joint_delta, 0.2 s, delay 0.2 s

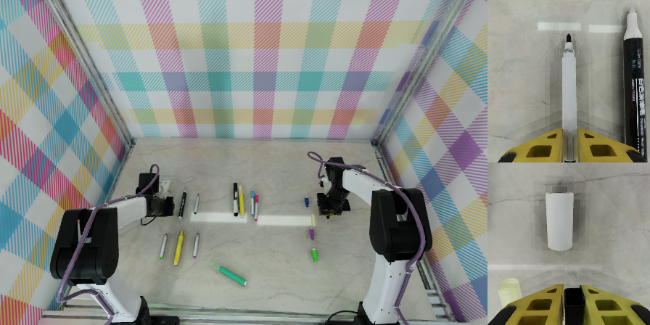R joints 5 116 79 -51 -2 5, 372 -270 25, 2 3 -100, 0 -100 -3, 10. L joints 3 100 51 -12 2 1, 386 319 28, 47 -1 -88, 1 -100 2, 9. Camera -80 4 868, 63 3 -77, 3 -100 -2

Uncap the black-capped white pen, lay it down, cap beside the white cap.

R493504475500508488490 L500528489525492510491
